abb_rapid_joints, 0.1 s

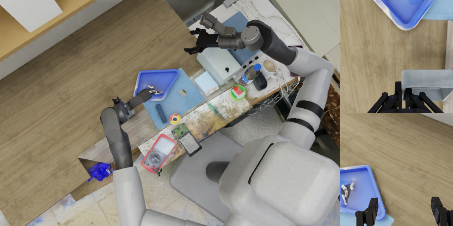R joints -6 62 18 -121 75 58 -10, 471 -334 225, 80 21 -57, 25 -97 0, 72. L joints -81 19 86 -62 -1 15 -63, 583 17 99, 28 -28 -92, -84 39 -37, 4. Camera 288 112 1173, 9 -16 -98, -84 -54 1
T_ROB_R: MoveAbsJ [-5.9,61.5,18.4,-121.5,75.3,57.8,-9.5], vmax, fine, tool0;
T_ROB_R: g_MoveTo 72.3;
T_ROB_L: MoveAbsJ [-81.0,18.6,85.8,-62.1,-1.2,15.3,-63.4], vmax, fine, tool0;
T_ROB_L: g_MoveTo 3.7;

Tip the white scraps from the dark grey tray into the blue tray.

T_ROB_R: g_MoveTo 72.4;
T_ROB_L: MoveAbsJ [-84.2,17.6,90.5,-63.8,2.8,19.7,-68.3], vmax, fine, tool0;
T_ROB_L: g_MoveTo 0.0;
